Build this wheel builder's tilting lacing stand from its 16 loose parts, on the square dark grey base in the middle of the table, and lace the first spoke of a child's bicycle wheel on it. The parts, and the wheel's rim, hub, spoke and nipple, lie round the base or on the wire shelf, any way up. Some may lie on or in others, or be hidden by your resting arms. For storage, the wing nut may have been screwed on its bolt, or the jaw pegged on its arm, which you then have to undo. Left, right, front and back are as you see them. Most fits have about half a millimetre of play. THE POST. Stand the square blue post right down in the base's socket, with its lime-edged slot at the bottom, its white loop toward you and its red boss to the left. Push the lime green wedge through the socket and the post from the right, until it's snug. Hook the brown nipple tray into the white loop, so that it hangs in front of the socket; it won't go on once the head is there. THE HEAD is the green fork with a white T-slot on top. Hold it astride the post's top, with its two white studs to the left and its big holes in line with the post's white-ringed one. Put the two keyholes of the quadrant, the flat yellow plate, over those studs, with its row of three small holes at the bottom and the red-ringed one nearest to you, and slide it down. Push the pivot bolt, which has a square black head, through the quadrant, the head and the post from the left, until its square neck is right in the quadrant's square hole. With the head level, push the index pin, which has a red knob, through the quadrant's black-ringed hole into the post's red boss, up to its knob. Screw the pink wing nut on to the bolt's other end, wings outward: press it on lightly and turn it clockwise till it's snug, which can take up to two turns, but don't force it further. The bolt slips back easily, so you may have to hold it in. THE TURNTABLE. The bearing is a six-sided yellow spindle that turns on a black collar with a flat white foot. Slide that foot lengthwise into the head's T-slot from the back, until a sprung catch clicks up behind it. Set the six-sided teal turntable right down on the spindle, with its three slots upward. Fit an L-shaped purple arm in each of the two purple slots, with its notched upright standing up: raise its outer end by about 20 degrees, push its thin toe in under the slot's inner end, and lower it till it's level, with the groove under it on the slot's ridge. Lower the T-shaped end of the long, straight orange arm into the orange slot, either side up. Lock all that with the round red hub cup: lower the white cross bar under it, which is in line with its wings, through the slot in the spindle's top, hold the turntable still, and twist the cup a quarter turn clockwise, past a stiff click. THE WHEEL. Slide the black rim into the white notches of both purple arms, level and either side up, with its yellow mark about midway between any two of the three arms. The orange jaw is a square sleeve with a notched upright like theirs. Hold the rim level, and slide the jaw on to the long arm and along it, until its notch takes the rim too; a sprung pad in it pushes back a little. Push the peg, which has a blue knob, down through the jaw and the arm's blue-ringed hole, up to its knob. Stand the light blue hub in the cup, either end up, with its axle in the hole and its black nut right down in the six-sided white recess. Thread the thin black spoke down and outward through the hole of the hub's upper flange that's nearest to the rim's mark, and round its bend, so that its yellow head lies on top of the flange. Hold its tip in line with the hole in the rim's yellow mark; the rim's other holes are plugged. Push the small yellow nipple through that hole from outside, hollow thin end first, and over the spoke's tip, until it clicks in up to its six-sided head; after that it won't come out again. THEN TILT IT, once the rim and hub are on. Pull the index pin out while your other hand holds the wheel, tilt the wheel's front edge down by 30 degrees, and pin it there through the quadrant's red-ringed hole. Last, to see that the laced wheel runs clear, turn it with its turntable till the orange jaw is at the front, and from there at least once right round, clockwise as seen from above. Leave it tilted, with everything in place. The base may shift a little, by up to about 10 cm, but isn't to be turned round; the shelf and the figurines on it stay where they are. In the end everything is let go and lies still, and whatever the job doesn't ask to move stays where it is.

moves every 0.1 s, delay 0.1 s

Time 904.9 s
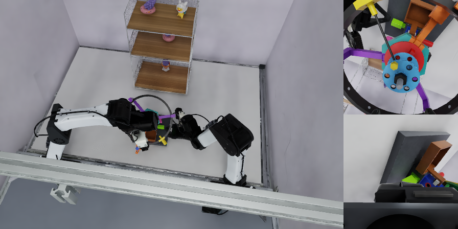C557 R497792418432555548429435473000 L470736397516584552405527486039

R538492484498492498500 L489499510483499488500
R540495481496492497500 L491502506483500488500
R542495477495493497500 L492501507483500487500
R542497471494492497500 L494500506483500485500
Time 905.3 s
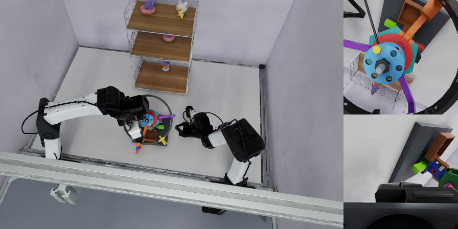C557 R507787419431554549429435471000 L465735401520588542408531478039

R540499469493492497500 L495502504483501486500
R539496469495494498540 L495500503484502484500
R537495468496495500540 L495498503484502483500
R536496467496496501530 L495499501485503483500
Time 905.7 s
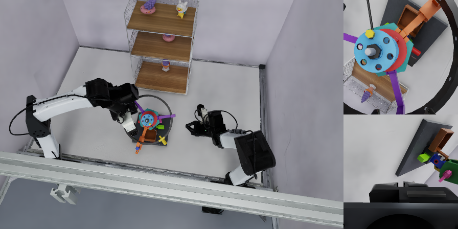C557 R521780416432554550429436471038 L459736405529591529413538469039

R524499476497497501500 L493496502484503479500
R511502484497498500500 L491495501484504476500
R501509485495496500500 L488498500484505473500
R500511486495497500500 L489497499486506471500
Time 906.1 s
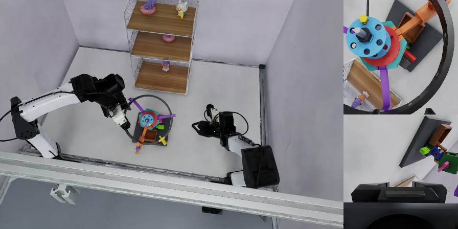C557 R528777415433552553428437471039 L452736407541589519419545462039

R500510487495497500500 L490501495488508469500
R500510487496497500500 L492504494490509468500
R500510487496497500500 L492507491493510467500
R499510487496497500500 L492505489495511466500
